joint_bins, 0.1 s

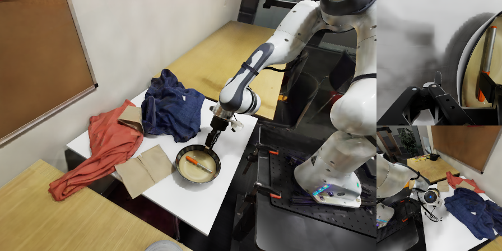R joints -69 42 42 -144 14 167 -33, 421 -61 51, 13 49 -86, 22 83 51, 55. Camera 408 506 719, 15 -71 -69, -96 -28 8

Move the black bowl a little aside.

128 128 128 128 127 128 128 161
